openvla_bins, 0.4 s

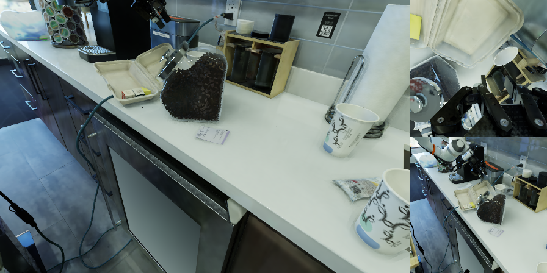R -139 -387 674, 56 65 51, 37 -75 54, 40. Camera 303, 8 -82 -57

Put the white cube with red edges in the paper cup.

115 155 113 125 88 117 115
